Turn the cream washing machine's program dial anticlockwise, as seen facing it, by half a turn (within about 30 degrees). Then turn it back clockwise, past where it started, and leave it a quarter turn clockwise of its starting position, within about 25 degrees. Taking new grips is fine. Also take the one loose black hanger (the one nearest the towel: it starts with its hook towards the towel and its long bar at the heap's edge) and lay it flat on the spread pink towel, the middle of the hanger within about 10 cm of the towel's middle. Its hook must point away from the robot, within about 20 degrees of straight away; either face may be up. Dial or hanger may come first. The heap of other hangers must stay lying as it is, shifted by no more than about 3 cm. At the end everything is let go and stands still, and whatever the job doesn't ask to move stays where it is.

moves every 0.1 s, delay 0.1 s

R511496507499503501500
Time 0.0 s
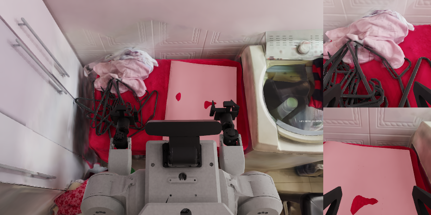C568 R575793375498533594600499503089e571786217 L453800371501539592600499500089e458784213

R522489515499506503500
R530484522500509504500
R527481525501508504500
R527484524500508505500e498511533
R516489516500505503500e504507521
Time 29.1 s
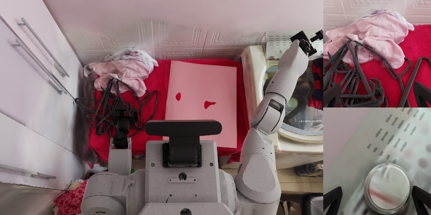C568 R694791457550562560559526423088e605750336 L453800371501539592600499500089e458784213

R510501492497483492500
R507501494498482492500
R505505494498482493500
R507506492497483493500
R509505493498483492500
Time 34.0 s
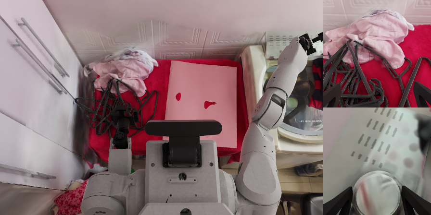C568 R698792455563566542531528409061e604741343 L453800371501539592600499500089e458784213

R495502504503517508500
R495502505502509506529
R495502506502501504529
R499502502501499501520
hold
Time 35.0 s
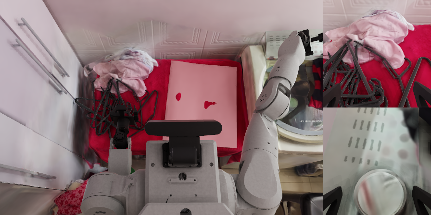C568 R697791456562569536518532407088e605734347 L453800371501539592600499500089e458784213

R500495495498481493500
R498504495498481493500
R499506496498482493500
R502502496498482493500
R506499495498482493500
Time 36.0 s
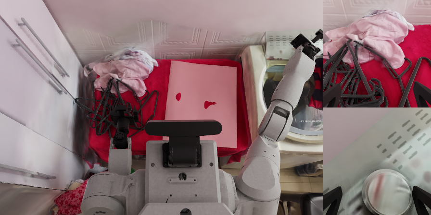C568 R694790457539559571578519441088e613753329 L453800371501539592600499500089e458784213

R508501495498483492500
R509500496499483492500
R510501497499483492500
R509503497499483492500
R509503497499483492500
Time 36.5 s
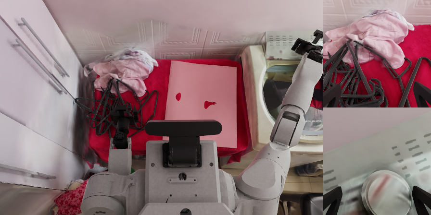C568 R694793457521557580595507470088e623752323 L453800371501539592600499500089e458784213

R508501499500483492500
R508494501501490495500
R508493501501498498500
R504494501
R502497501
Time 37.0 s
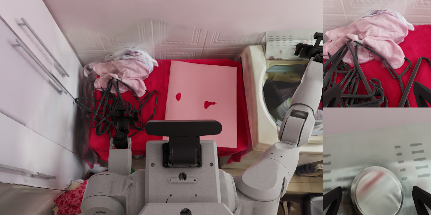C568 R697793456512556582599501484088e628747323 L453800371501539592600499500089e458784213

R500498501
R500498501
hold
R500499501500500499494
R500499501500500499494
R500499501500500500489
R500499501500500500489
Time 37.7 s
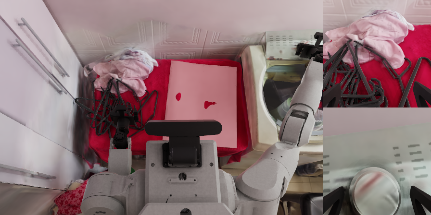C568 R697793456513556582599500484080e628747323 L453800371501539592600499500089e458784213

R499499501500500500489
R500500500500500500489
R500502499500500500489
R500501500500500500489
R501500499500500500489
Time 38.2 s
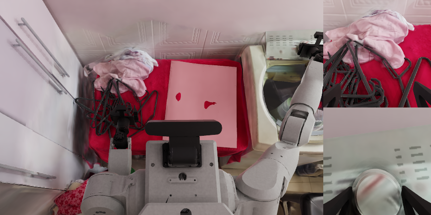C568 R697793456512555582599501485061e628747323 L453800371501539592600499500089e458784213

R502500499500501500494
R502500499500501500494
R501500500500508502494
R501500500500515505505
R501500500501519506500
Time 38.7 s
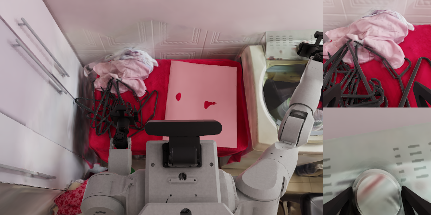C568 R697793456519557580597504475061e626749324 L453800371501539592600499500089e458784213

R499501501501519507500
R498502501501519507500
R497502501501518507500
R497502501501518507500
R496503502501518507500
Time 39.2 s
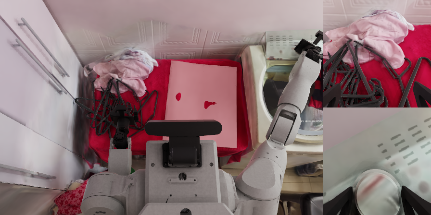C568 R697793456538559571582514444061e616753328 L453800371501539592600499500089e458784213

R496503502502518508500
R496503502502518508500
R496502503502518508500
R496501503502518507500
R496502503503518507500
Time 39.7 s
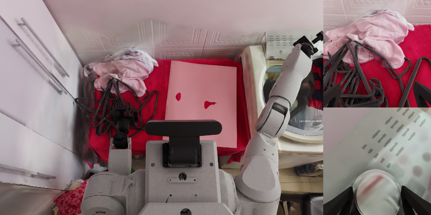C568 R697793456554563556557523421060e607749336 L453800371501539592600499500089e458784213

R496500504503517507500
R496501504503517508500
R496500504503518508500
R496500504503518507505
R496501504503517507500
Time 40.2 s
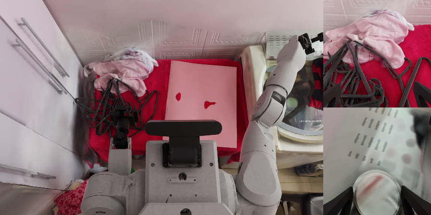C568 R697792455564567538524529408060e603739345 L453800371501539592600499500089e458784213

R497501505503509505530
R497501505502502504530
R499502501501500501521
R499502500
hold
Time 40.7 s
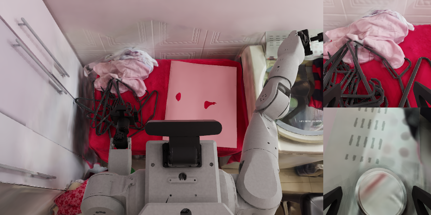C568 R697793456564569534515532406088e605731348 L453800371501539592600499500089e458784213

hold
hold
R500496499499492498500
R500492498499485496500
R501496495498481493500
R498505495497481493500
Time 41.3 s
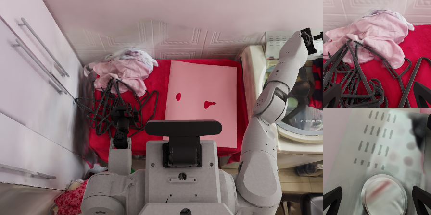C568 R698788456560566545531532410088e604739344 L453800371501539592600499500089e458784213

R498508496497482494500
R501504496498483494500
R506499495499483493500
R509498494498483492500
R507501494497483492500
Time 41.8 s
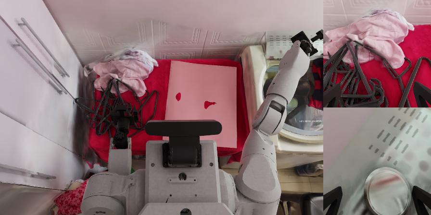C568 R695790457549562562562525426088e607751335 L453800371501539592600499500089e458784213

R506502495498483493500
R505502495498483493500
R507501494498483493500
R507501494498483492500
R508501495498484492500
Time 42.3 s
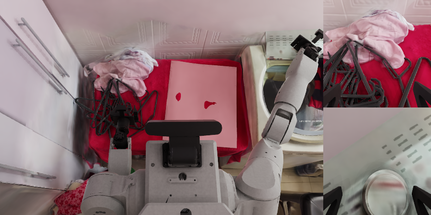C568 R694790457534558574585516449088e616754327 L453800371501539592600499500089e458784213

R508504496498484492500
R507505497499483493500
R508505497499483493500
R509504497499484492500
R509498499499491495500
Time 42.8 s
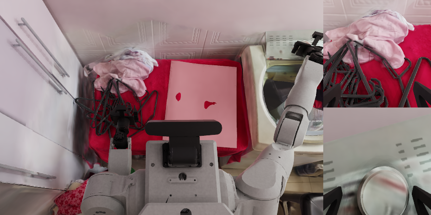C568 R695795456516556581598504478088e625750323 L453800371501539592600499500089e458784213

R507494500
R503494501
R500498501
hold
hold
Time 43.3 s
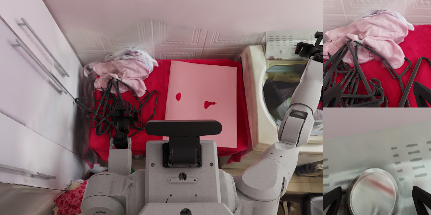C568 R697793456515556581598502480088e628748323 L453800371501539592600499500089e458784213

R500500500500500499494
R500500500500500500494
R499500500500500500489
R499500500500500500489
R499501500500500500489
R500501500500500500489
